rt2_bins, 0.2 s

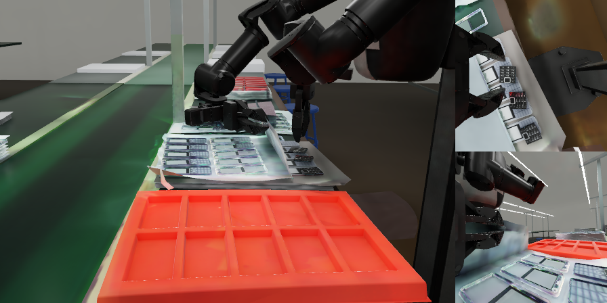R 300 -52 127, -55 84 2, -3 0 -100, 11. L 190 -151 65, -1 -1 -100, 35 94 -1, 63. Camera 393 1088 397, 0 -96 -29, -100 -1 1

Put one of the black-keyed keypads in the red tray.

0 128 128 128 128 128 128 255 128 128 128 128 128 128 83
